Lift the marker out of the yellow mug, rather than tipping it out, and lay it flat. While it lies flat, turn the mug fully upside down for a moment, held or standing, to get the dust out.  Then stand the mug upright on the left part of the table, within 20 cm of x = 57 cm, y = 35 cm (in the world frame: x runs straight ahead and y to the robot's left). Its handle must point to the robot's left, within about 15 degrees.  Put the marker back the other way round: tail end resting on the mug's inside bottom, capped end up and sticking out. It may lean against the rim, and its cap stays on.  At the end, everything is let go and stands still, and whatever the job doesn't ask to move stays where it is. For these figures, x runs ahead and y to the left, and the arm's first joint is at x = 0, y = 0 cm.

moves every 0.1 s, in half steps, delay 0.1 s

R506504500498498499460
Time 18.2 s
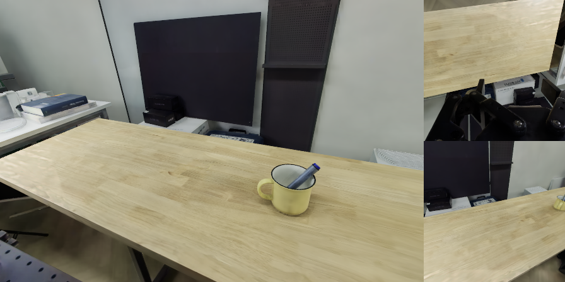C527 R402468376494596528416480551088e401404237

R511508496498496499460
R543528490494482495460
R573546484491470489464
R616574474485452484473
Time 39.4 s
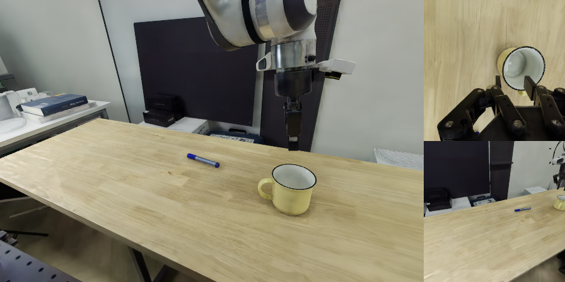C527 R544562356506598481471483406042e468434300

R502510510497496503500
R502508510
R499506507
R500502503
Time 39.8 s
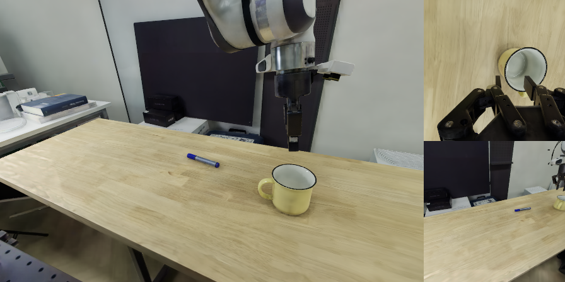C527 R545563357506598479473482405042e468435301

hold
hold
R497498500
R494498500
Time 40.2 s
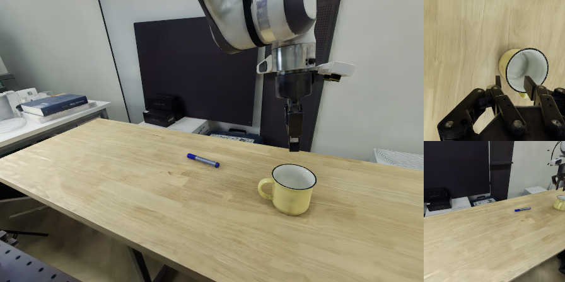C527 R545563357505598479473482406042e469436301

R496498499
R496498499
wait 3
R497506497
R498512496
R499542492
R502572486
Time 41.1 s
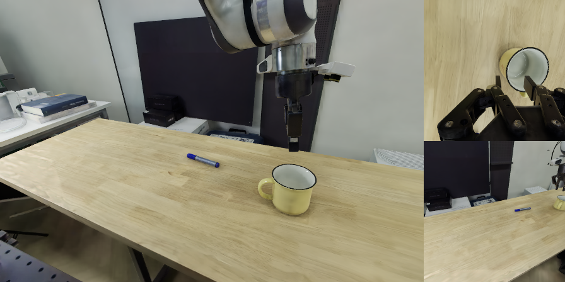C527 R545564357505598479473481406042e469437301

R504590483
R510600485
R511580491
R514558496
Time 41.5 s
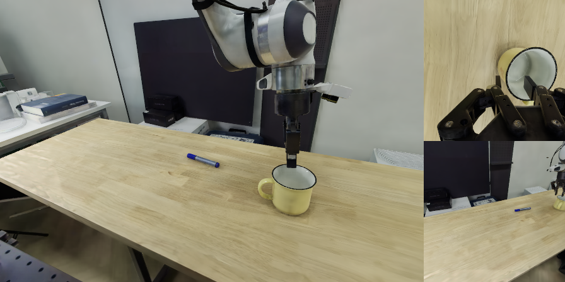C527 R544576354503598479472480406042e472441303

R516534503
R519518506502498494500
R518510507502498494500
R518508507502498494500
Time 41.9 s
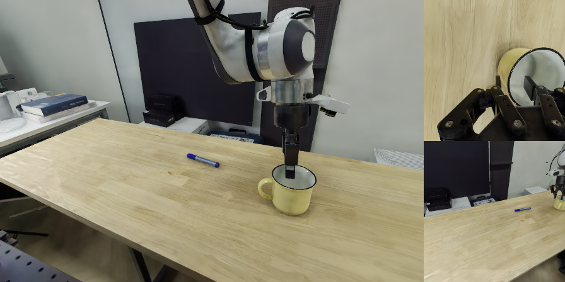C527 R544580353502598479472480406042e473444303

R516508506502498494500
R516508506502498494500
R516508506502498494460
R513508503501498496460
R510508501500500497460
